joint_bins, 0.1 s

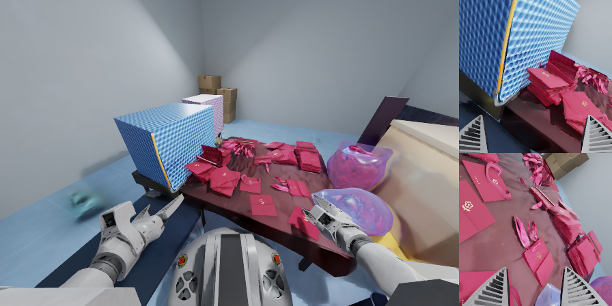R joints -136 -27 15 -154 -30 -36 8, 238 -354 174, 87 -12 -47, 33 -56 76, 67. L joints 142 -16 -10 -167 -18 32 -11, 204 253 234, 92 -2 -39, 12 -94 32, 119. Base. Camera -115 25 661, 85 -3 -53, -2 -100 2

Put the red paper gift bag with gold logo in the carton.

135 115 119 140 113 119 128 117 128 128 128 128 128 128 128 253 128 128 128
